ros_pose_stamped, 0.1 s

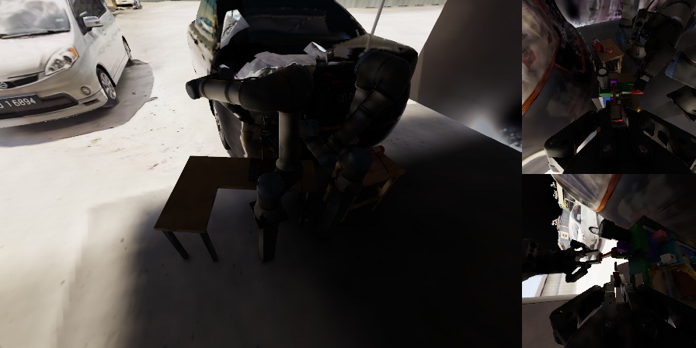R 355 149 844, 75 53 -41, -17 -43 -88, 13. L 441 181 870, -26 -66 -70, -92 39 -2, 23. Camera -509 482 1448, 66 -24 -71, -35 -94 0
right_pose: {position: {x: 0.3551, y: 0.1492, z: 0.8438}, orientation: {x: -0.788, y: 0.288, z: -0.311, w: 0.448}}
right_gripper: {position: 0.0132}
left_pose: {position: {x: 0.4406, y: 0.1810, z: 0.8704}, orientation: {x: 0.508, y: -0.770, z: 0.221, w: 0.316}}
left_gripper: {position: 0.0233}

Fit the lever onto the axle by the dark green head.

right_pose: {position: {x: 0.3592, y: 0.1475, z: 0.8436}, orientation: {x: -0.786, y: 0.291, z: -0.316, w: 0.446}}
right_gripper: {position: 0.0000}
left_pose: {position: {x: 0.4406, y: 0.1812, z: 0.8701}, orientation: {x: 0.508, y: -0.770, z: 0.220, w: 0.317}}
left_gripper: {position: 0.0004}
